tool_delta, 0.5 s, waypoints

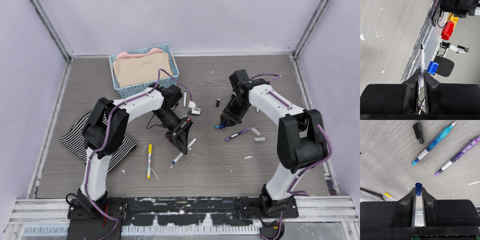R 159 864 470, -17 97 16, 81 23 -54, 12. L 2 835 345, 65 51 -57, 39 -86 -33, 9. Camera 949, -2 87 49, 100 2 0

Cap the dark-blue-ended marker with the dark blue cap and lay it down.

R457462473530505528488 L500500500500500500491
